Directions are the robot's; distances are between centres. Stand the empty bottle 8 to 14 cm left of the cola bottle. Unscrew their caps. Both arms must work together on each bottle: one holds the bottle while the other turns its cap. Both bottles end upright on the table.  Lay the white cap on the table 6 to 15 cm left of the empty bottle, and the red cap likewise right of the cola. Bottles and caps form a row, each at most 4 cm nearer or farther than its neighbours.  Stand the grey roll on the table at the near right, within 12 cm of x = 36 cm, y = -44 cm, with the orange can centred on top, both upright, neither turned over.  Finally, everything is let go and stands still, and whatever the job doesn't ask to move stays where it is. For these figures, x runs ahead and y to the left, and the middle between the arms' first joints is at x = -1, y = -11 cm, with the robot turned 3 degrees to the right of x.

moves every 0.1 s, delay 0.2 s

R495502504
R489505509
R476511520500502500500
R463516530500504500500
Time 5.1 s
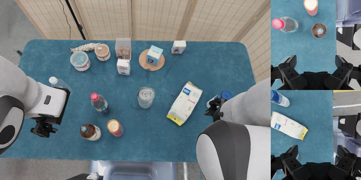C568 R554634267498600499489499401085e544550150 L432637278498600497487496401085e419550163

R449523541500505500500
R440527548499506500500
R436530553499506500500
R434532556498506500500
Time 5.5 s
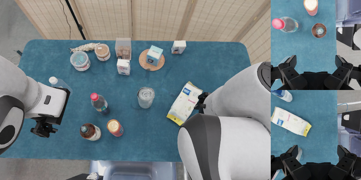C568 R545638274499600500487500401085e544547158 L432637278498600497487496401085e419550163

R434533558498507501500
R433533558498507501500
R433533559498507501500
R434532559499507501500
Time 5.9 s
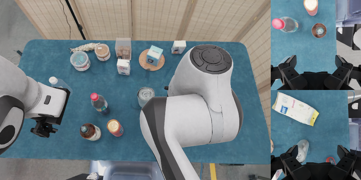C568 R527646289500600501482501402085e543543177 L432637278498600497487496401085e419550163

R440533556499507500500
R445535553499506499500
R455538545499505499500
R462540539500505499500
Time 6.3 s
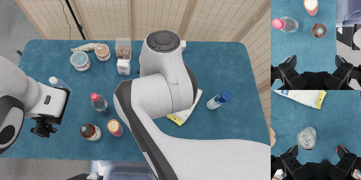C568 R508654304499600500475500403085e541544199 L432637278498600497487496401085e419550163

R473538530500504500500
R481536523500504500500
R488527516
R492520512
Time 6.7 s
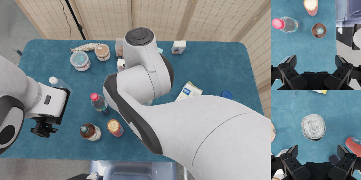C568 R498665314499600499471499404085e539548215 L432637278498600497487496401085e419550163

R495511508
R497505506
R498502505
R498502504
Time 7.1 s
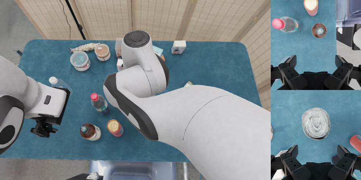C568 R496670316499600498470498405085e539551221 L432637278498600497487496401085e419550163

R498502503
R498503503
R498503502
R499503502
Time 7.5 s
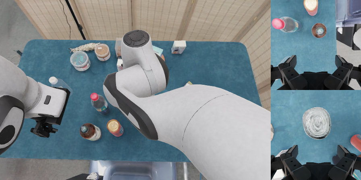C568 R496670317499600499470498405085e539551222 L432637278498600497487496401085e419550163

R500502502
hold
hold
hold
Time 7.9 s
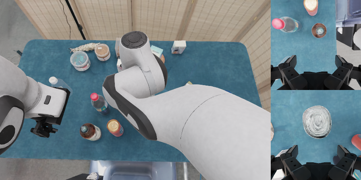C568 R496671317499600499469499405085e539551222 L432637278498600497487496401085e419550163

hold
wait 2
R500507498500498499500
R500515497500495499500
R500528495500492500500
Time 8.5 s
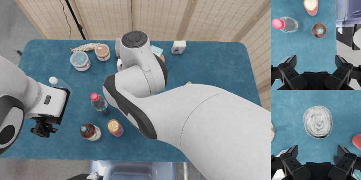C568 R496671318500600499469499405085e538552223 L432637278498600497487496401085e419550163

R501539493500488500500
R511540490500489501500
R520537489500491501500
R528524489500494500500
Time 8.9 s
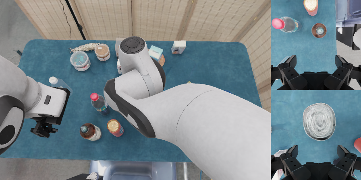C568 R495678317500600500476500403085e538553225 L432637278498600497487496401085e419550163

R533513490500496500500
R531504492
R528499492
R522497491
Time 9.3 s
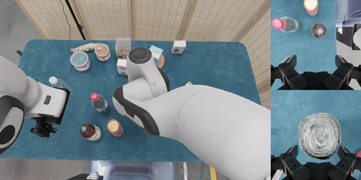C568 R501687315501600499481499402085e539555228 L432637278498600497487496401085e419550163

R517495490
R512494490
R509494491
R507494491500499501460
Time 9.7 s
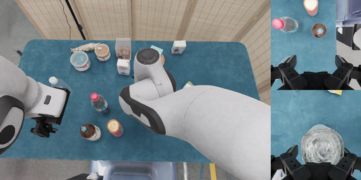C568 R507688315501600499481499402085e540555228 L432637278498600497487496401085e419550163

R507495491500499501460
R506495491500499501460
R506495492500499501460
R505495493500499501460
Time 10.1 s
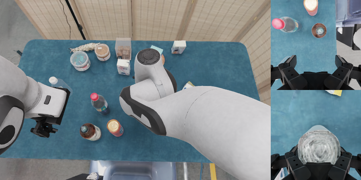C568 R507688315501600499481499402069e541554228 L432637278498600497487496401085e419550163

R503496494500499501460
R500496496500500501460
R497496498501500501460
R496490500
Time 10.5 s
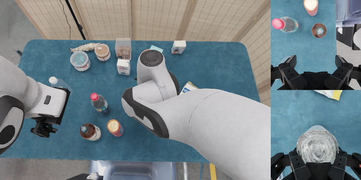C568 R509687313501600499482499402061e541553226 L432637278498600497487496401085e419550163

R497484501
R499476501
R501471501
R502474499
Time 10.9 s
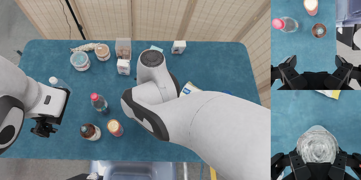C568 R508685313500600500482500402061e541552224 L432637278498600497487496401085e419550163

R502479497
R502488497497500499490
R502495497497500499490
R502499497497500499490
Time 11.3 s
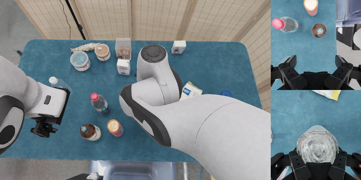C568 R508677314499600503482502402061e541550220 L432637278498600497487496401085e419550163

R502501497497500499490
R501501498497500499490
R501500498497500499490
hold
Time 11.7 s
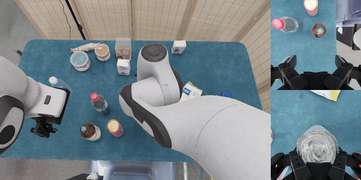C568 R508677313499600502483502402061e541549219 L432637278498600497487496401085e419550163

R500499502
R499498503
R499498504
R499500503
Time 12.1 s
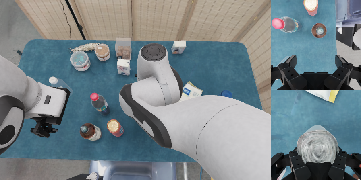C568 R509677312500600500483500402061e541549219 L432637278498600497487496401085e419550163

R499501502
R499502501
R499503501
R499503501
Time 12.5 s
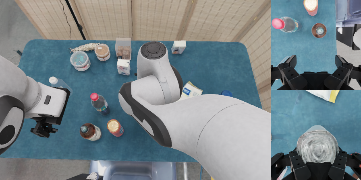C568 R509676313500600500482500402061e541549219 L432637278498600497487496401085e419550163

R499502501
R499502501
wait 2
R505497497
R511493493
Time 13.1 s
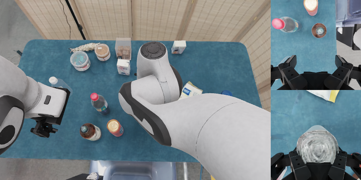C568 R508676313500600499483499402061e541550219 L432637278498600497487496401085e419550163

R525485485
R537477476
R553467463
R563460453
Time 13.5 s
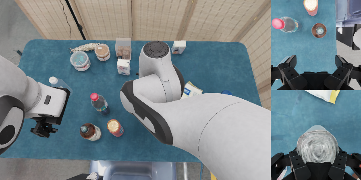C568 R511676313499600499483499402061e542549218 L432637278498600497487496401085e419550163

R571460446
R574463441502501498490
R575472439
R574481438
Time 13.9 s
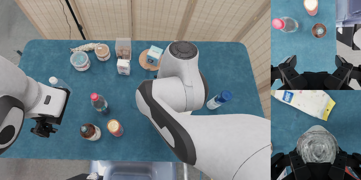C568 R527667304499600498483497402061e544545204 L432637278498600497487496401085e419550163

R572494438
R570504439
R567515442
R564523446
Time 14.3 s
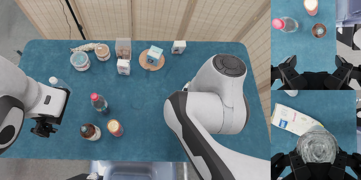C568 R549662289500600497482497402061e544542187 L432637278498600497487496401085e419550163

R554532456504499499490
R545540464504499498490
R529543475504499497490
R517544484503498497490
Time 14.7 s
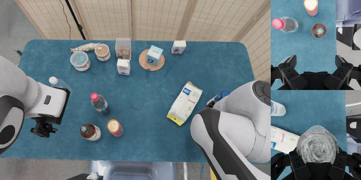C568 R568669274497600497481496402061e545542180 L432637278498600497487496401085e419550163

R508540492502498497490
R505535496502498498490
R504527498502499498490
R504520499502499498490
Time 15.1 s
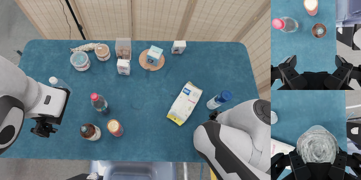C568 R573680269498600498481498402061e547542185 L432637278498600497487496401085e419550163

R504512499502499498490
R504506499503499498490
R504502499503499498490
R504501499503499498490
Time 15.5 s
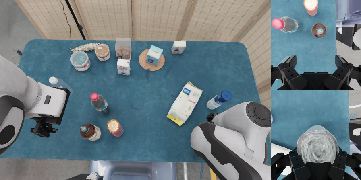C568 R573686269498600497481497402061e549542191 L432637278498600497487496401085e419550163

R503501498503499498524
R503500498502499498524
R502501497502499499524
R500500497501500499518
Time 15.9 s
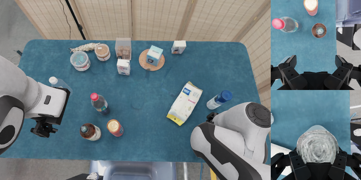C568 R573686270499600498482498402064e550542192 L432637278498600497487496401085e419550163

R499500497501500499510
R497500497
R497499498
R498499499
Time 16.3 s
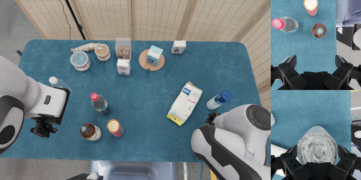C568 R574687269500600500483500402085e550542191 L432637278498600497487496401085e419550163

hold
hold
hold
hold
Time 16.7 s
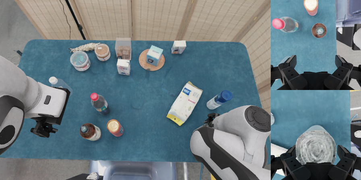C568 R574686269500600500483500402085e550542190 L432637278498600497487496401085e419550163

hold
R500493500 L500502501500500498500
R500486500 L499504502500500496500
R500468500 L499508503500499492500
R499452498 L499512505500499488500
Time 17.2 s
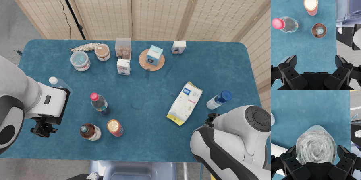C568 R574686269500600500482500402085e549542190 L432637278498600497487496401085e419550163

R495433500 L499518508500499484500
R492419502 L499523510500499480500
R476420505 L499528511500498477500
R461426507 L499530512500498475500
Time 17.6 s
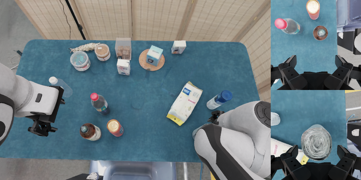C568 R574674269500600500482500402085e546542179 L431639279510599497489498401085e417550164

R441445511499503501500 L499531513500498474500
R426462514498506502500 L500531514500498474500
R417476517497510502475 L500531515500498474500
R414484519497512502475 L500531516500498474500
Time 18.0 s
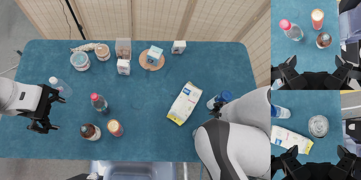C568 R564654273502600502480503402085e542545163 L430646282535594497492499400085e414547171

R414488520496514503478 L499531517500498475500
R414489522496516503486 L498530518500498475500
R413490523495517504495 L497529520500498476500
R412490524495517504500 L498529519500499476500
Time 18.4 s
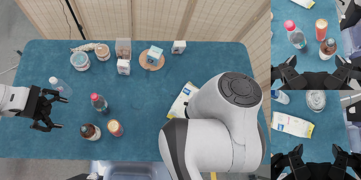C568 R540648278503600504468505405062e540545163 L430653285560580498496501400085e410545183

R411490524495516504500 L498528519499500476500
R409491524494516504500 L498528519499500476500
R408491524494516504500 L498529519499501478500
R408492524494516505500 L498531520500501480500
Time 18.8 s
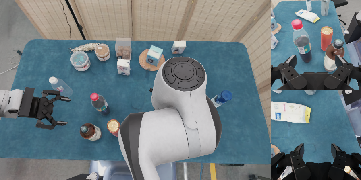C568 R517644285504600505452506413059e538544170 L431660289580560502501502400085e410544201

R408493524494516504500 L499535521500501484500
R410495524493516503500 L500537521500501487500
R414499523493515503500 L501536520500502491500
R418502523493514503500 L503533519500502494500
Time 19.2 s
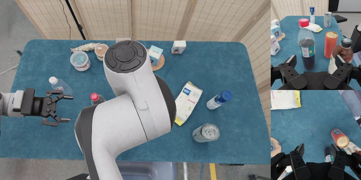C568 R492640291502600506437506422059e536543183 L431666293590543504504501400085e416547225

R427507521493513503500 L505527516500502496500
R434509519493511502500 L505521514501502497500
R445510515493509502500 L504514511501502498500
R453510513494507502500 L502509508
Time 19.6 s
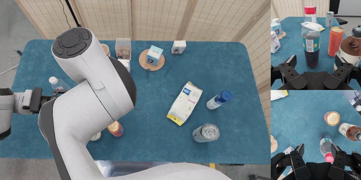C568 R470640297501600505426505433059e535544198 L432676298592540503503499400085e420554241

R465508510494505502500 L501504506
R474505507494504501500 L500502504501500497500
R483503504495502501500 L500501503501500497500
R488501502495501501500 L501501503501500497500
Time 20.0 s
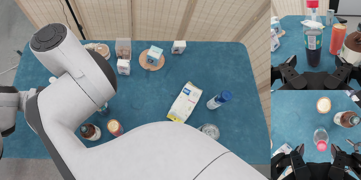C568 R459643301501600504421503439059e534547210 L433678300592540501502499400085e421557245

R491500501496500500500 L501501503502500497500
R493500500496500500500 L501501502
R493500500496499500500
R493501499495499500500
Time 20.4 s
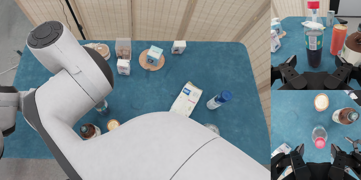C568 R457643302500600503420502440059e534548213 L433678300592539502503499400085e421557245

R494502500496499501500
R495502501497500501500
R497501501
hold
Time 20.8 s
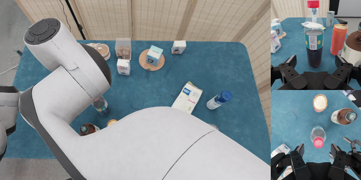C568 R456643301500600501420501440059e533549215 L433679300593537502502500400085e421558247

hold
R501499499
R502499498
R502499498
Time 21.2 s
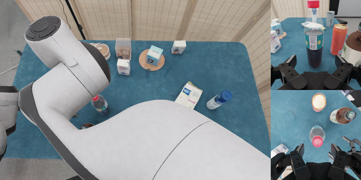C568 R455643302500600499420500440059e533550217 L433679300593537502502500400085e421558247

R503499499
R503499499
R503499499
R502499498
R501500498
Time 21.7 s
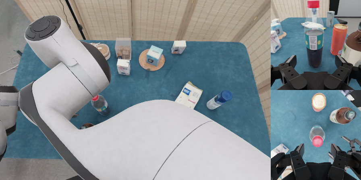C568 R455643302500600499420499440059e533550217 L433679300593537502502500400085e421558247

R501500497
R501500498
R502500498
R502500498
R501501498
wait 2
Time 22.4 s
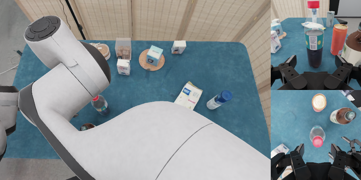C568 R455643302500600500420500440059e533549216 L433679300593537502502500400085e421558247

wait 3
R499503502 L506501501499501500500
R499507501 L512501503499503500500
R499513501 L525501507499505500500
R498519502 L537502510499508501500
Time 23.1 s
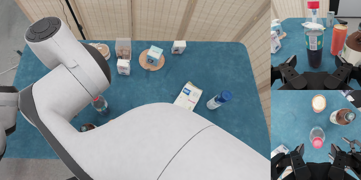C568 R455643301500600499420500440059e533549216 L434679300593537502502501400085e421558247

R497522503 L544503511499509501500
R496523505 L546504511499509502500
R495522506 L541505509499507503500
R494520507 L535505507499505503500
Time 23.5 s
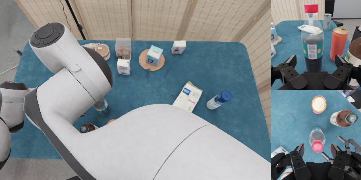C568 R456647300501600498420500440059e533549216 L444678301594535495495501400085e424558247

R494518507 L527505505499503503500
R494516507 L522504504499501503500
R494513508 L515504504499500503500
R494511508 L511504503499499503500
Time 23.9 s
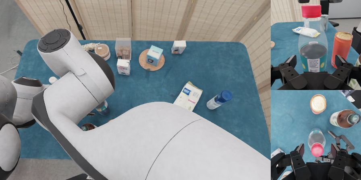C568 R456651299500600498420498440059e533550217 L454678301593535490489501401085e427558247

R494509508503499500500 L507504503499499503500
R494508508503499500500 L505504502499498503500
R494507507503499499500 L502504502499498503460
R495506507 L501504502499499503460
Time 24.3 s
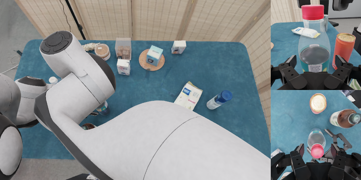C568 R456653299499600497420498441059e533550218 L458678301593535489488501401085e428558246

R494506507502499499460 L500503502498499503460
R494506506502499500460 L499503503498499503460
R495504505501499500460 L498503503499499503460
R497501504500500500460 L499504502499499503460
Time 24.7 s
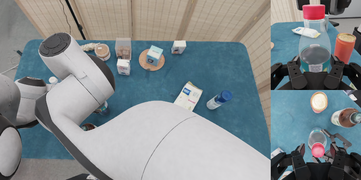C568 R456654300500600499420500440052e533550218 L458678301593535489488501401060e428558246

R498499503500500500461 L499504502499499503460
R499497503500500500470 L499504502499499503460
R499497502500500500472 L499504502
R499497502500500500472 L499504502
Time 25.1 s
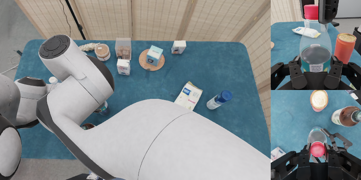C568 R455655301500600500420500440028e533551220 L457678302593536490489501401058e428557246

R499497501500492500472 L499504501
R500497501500485500490 L500504500
R500497500499467500490 L500504500
R501497499499452500490 L501504499
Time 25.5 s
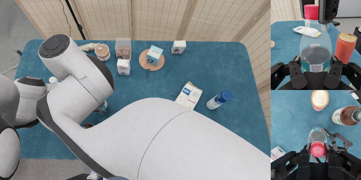C568 R455655301500600500422500438028e533551220 L457678302593537490490500401058e428557246

R501497499499438500490 L501503499
R501497498499430500490 L501503499
R501497498499425500490 L501503499
R500497498499422500490 L501503499
